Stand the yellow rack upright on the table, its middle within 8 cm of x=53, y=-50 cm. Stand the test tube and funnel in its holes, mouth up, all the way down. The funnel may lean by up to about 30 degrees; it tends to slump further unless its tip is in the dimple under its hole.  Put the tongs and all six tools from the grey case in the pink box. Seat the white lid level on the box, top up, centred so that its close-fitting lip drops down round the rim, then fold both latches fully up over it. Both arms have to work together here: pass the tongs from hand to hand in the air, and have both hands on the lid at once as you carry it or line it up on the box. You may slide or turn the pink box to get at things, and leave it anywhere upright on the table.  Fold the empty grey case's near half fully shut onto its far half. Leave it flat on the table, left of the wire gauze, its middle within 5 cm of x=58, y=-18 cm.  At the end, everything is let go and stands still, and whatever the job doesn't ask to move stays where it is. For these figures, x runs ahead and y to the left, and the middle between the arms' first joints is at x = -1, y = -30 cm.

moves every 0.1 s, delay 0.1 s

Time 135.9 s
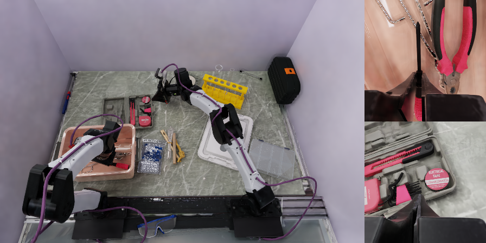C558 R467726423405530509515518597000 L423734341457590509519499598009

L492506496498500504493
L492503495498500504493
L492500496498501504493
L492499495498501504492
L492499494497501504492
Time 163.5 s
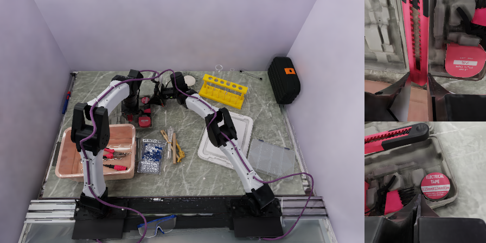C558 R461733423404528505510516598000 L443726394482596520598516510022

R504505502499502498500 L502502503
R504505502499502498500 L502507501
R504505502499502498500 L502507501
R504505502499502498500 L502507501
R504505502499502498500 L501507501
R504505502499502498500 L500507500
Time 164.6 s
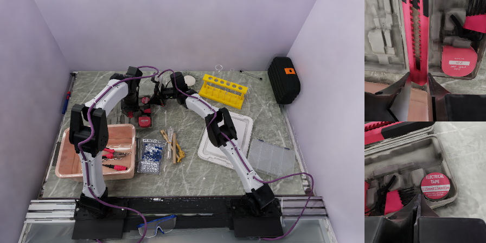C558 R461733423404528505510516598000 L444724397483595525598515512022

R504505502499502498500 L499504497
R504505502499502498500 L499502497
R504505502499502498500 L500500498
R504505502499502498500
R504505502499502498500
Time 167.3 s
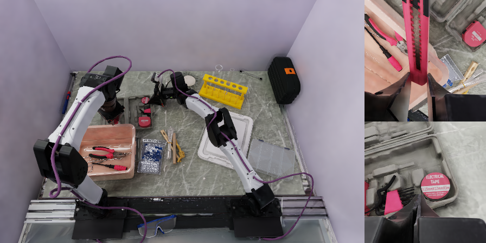C558 R461733423404528505510516598000 L435694367473594521566502575022

R504505502499502498500 L496498463505486499490
R504505502499502498500 L496500462504485499490
R504505502499502498500 L495506453503484499490
R504505502499502498500 L496504461502487499490
R504505502499502498500 L495513466501488500490
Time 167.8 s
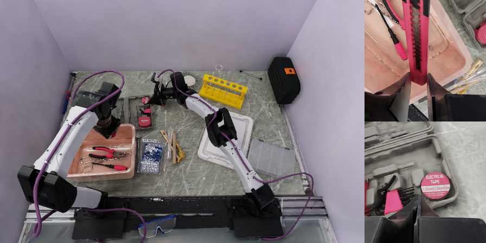C558 R461733423404528505510516598000 L435694352472593523553495585022

R504505502499502498500 L495526471498489501490
R504505502499502498500 L495535472496490502490
R504505502499502498500 L497539482495492502490
R504505502499502498500 L497540494497494502490
R504505502499502498500 L498539501497497502490
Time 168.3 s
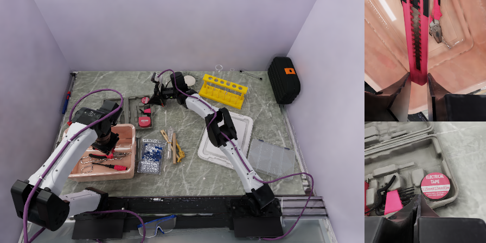C558 R461733423404528505510516598000 L434703341469594516543499590022

R504505502499502498500 L498543503495498502490
R504505502499502498500 L499544505495499502490
R504505502499502498500 L499544505495499502490
R504505502499502498500 L499540503496500502490
R504505502499502498500 L499532504
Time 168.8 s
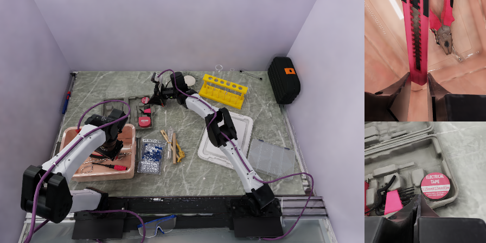C558 R461733423404528505510516598000 L434719341467594508541507591022

R504505502499502498500 L499526503
R504505502499502498500 L498521502499500501490
R504505502499502498500 L498518500
R504505502499502498500 L497517499
R504505502499502498500 L497516497
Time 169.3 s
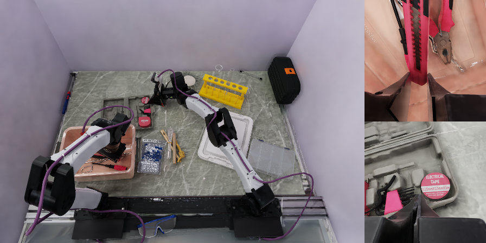C558 R461733423404528505510516598000 L434727342467594508541507591022

R504505502499502498500 L496515496
R504505502499502498500 L496514496
R504505502499502498500 L496514496
R504505502499502498500 L496512496
R504505502499502498500 L496509495
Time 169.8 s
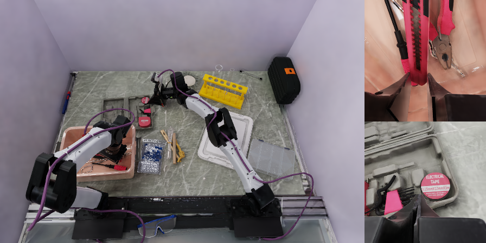C558 R461733423404528505510516598000 L434731343467594508541506591022

R504505502499502498500 L496506495
R504505502499502498500 L496505495
R504505502499502498500 L495505494497500501490
R504505502499502498500 L495505494497500501490
R504505502499502498500 L495505494497500501490
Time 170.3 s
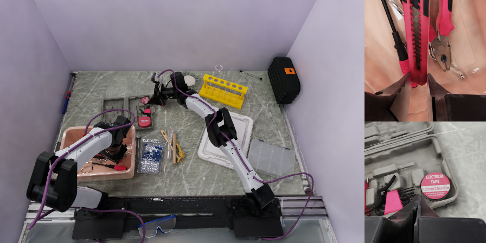C558 R461733423404528505510516598000 L434732343467594509541506591022

R504505502499502498500 L496503496
R504505502499502498500 L498501498
R504505502499502498500
R504505502499502498500
R504505502499502498500
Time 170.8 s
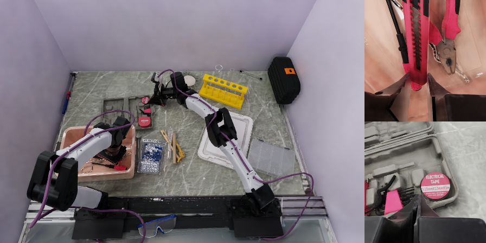C558 R461733423404528505510516598000 L433733342466594507541508591022

R504505502499502498500
R504505502499502498500
R504505502499502498500 L500500499500500500514
R504505502499502498500 L500500500500500500513
R504505502499502498500 L500500500500500500512
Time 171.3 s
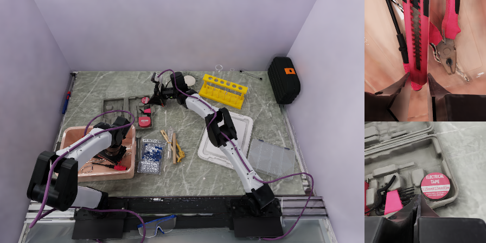C558 R461733423404528505510516598000 L433733342466594507541508591027

R504505502499502498500
R504505502499502498500
R504505502499502498500
R503505502499502498500
R504505502499502498500 L500485500
R504505502499502498500 L500469500
R504505502499502498500 L501448501503500500500
R504505502499502498500 L502430504507500499500
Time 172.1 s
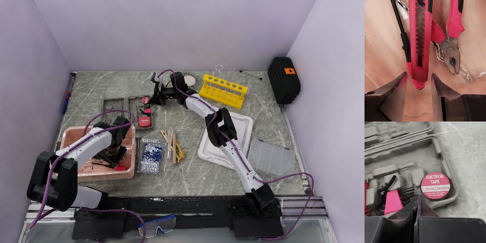C558 R461733423404528505510516598000 L433731341466594505541510591034

R504505502499502498500 L502422501508500499500
R504505502499502498500 L499422495506500499500
R504505502499502498500 L501431503503501499500
R504505502499502498500 L504439513502502498500
R504505502499502498500 L508459526500503497500
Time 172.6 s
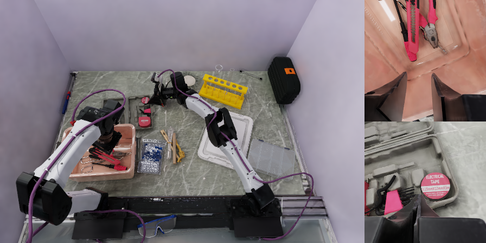C558 R461733423404528505510516598000 L434704346469594516541498591034

R504505502499502498500 L511478534498505496500
R504505502499502498500 L512491537496505495500
R504505502499502498500 L516494540497506493500
R504505502499502498500 L519491544500507492500
R504505502499502498500 L521490545501507491500
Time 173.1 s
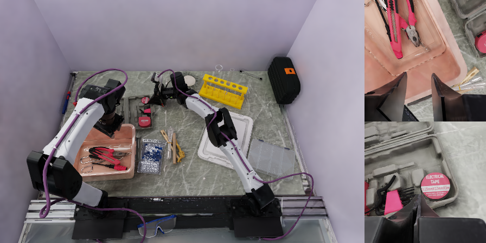C558 R461733423404528505510516598000 L436698359471595514545501589034

R504505502499502498500 L522494547501507490500
R504505502499502498500 L523497548501507490500
R504505502499502498500 L524501547501507490500
R504505502499502498500 L527506544500507490500
R504505502499502498500 L529511542500507490500
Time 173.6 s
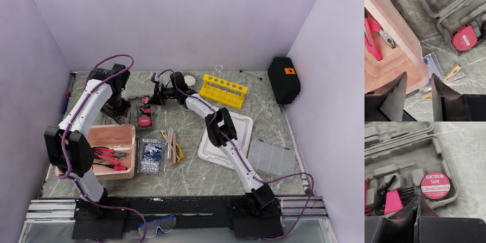C558 R461733423404528505510516598000 L442699375477597512551501586034

R504505502499502498500 L529514540500507490500
R504505502499502498500 L530520535499507490500
R504505502499502498500 L531524532499507490500
R504505502499502498500 L531526528499507491500
R504505502499502498500 L529527526499506491500
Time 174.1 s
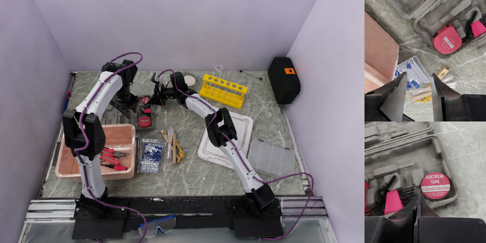C558 R461733423404528505510516598000 L448710387483598506556504583034

R504505502499502498500 L529524524500506491500
R504505502499502498500 L528518521501505492500
R504505502499502498500 L527513519502505492500
R504505502499502498500 L525506516503504493500
R504505502499502498500 L522505513504504493500
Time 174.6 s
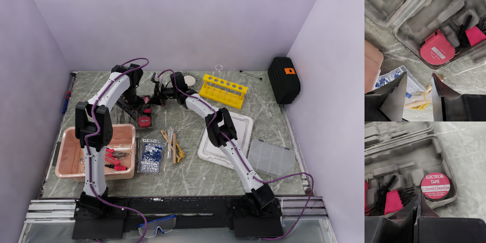C558 R461733423404528505510516598000 L452722392487599501559507581034

R504505502499502498500 L519504510504503494500
R504505502499502498500 L517504509504502494500
R504505502499502498500 L516506506502502495500
R504505502499502498500 L515509503501502495500
R504505502499502498500 L515511501500502496500
